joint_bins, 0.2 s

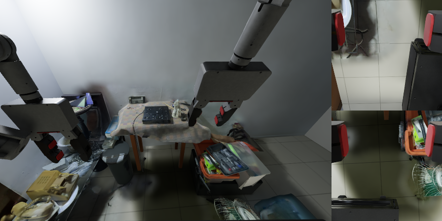R joints 64 97 108 56 -9 77 19, 544 -189 227, 37 0 -93, 0 -100 0, 106. L joints -165 -67 124 -99 -81 140 -68, 457 420 89, -2 -2 -100, 0 -100 2, 106. Torso joints 279. Base. Head 0 32. Camera 130 -1 551, 84 -1 -54, -1 -100 1

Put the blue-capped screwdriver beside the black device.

128 128 128 135 128 121 129 255 128 128 127 128 128 129 128 255 137 128 128 128 128 128
